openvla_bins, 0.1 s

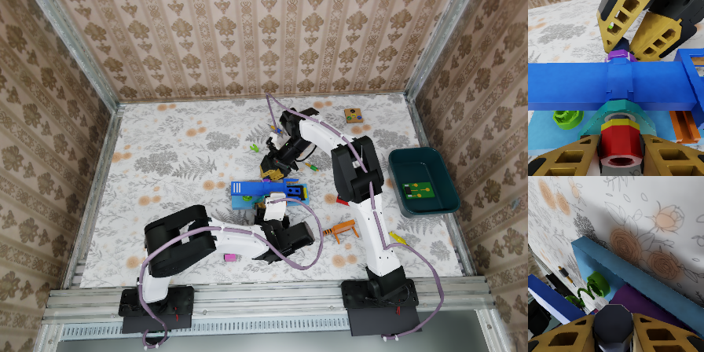R 9 -1 1005, -63 66 41, 73 32 61, 21. L 12 89 953, -12 -57 81, 99 1 15, 24. Camera 939, -2 -49 -87

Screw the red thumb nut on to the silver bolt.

128 128 128 128 128 128 51 128 128 128 127 119 133 31
